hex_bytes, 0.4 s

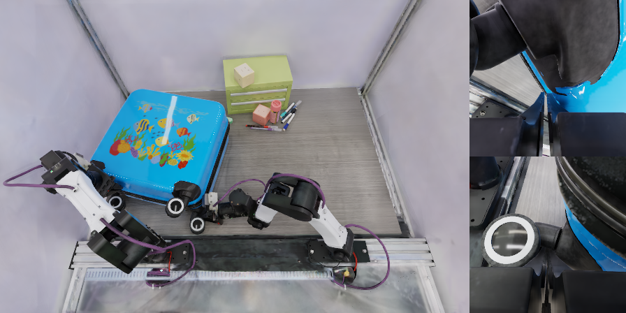R -167 933 277, -98 17 -6, -6 1 100, 0. L -419 775 337, 0 90 43, 59 -35 73, 0. Camera 951, -3 87 50, 100 4 0

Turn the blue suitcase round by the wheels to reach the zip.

8318639766DD84980CFFF92185F8DF779800985FFF
